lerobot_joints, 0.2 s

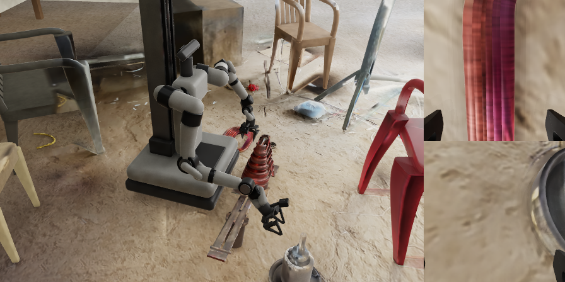R joints 7 15 0 -97 -1 39 -1, 581 -282 118, 73 -12 -67, 3 -98 21, 89. L joints 13 85 -26 -85 -19 -23 -33, 234 473 39, -3 -16 -99, -99 10 1, 71. Torso joints 15. Base. Camera 673 -1472 1372, -27 78 -56, 94 33 0
{"right_j1.pos": 6.7, "right_j2.pos": 15.1, "right_j3.pos": 0.0, "right_j4.pos": -96.7, "right_j5.pos": -0.7, "right_j6.pos": 39.1, "right_j7.pos": -1.0, "right_grip.pos": 99, "left_j1.pos": 12.8, "left_j2.pos": 84.5, "left_j3.pos": -25.9, "left_j4.pos": -84.7, "left_j5.pos": -19.3, "left_j6.pos": -23.2, "left_j7.pos": -33.4, "left_grip.pos": 79, "t1.pos": 14.7, "forward.pos": 0.0, "left.pos": 0.0, "turn_left.pos": 0.0}

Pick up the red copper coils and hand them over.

{"right_j1.pos": 6.7, "right_j2.pos": 15.1, "right_j3.pos": 0.0, "right_j4.pos": -96.7, "right_j5.pos": -0.7, "right_j6.pos": 39.1, "right_j7.pos": -1.0, "right_grip.pos": 99, "left_j1.pos": 12.8, "left_j2.pos": 82.9, "left_j3.pos": -25.3, "left_j4.pos": -83.8, "left_j5.pos": -20.3, "left_j6.pos": -23.1, "left_j7.pos": -33.9, "left_grip.pos": 80, "t1.pos": 14.7, "forward.pos": -0.2, "left.pos": 0.1, "turn_left.pos": 0.0}
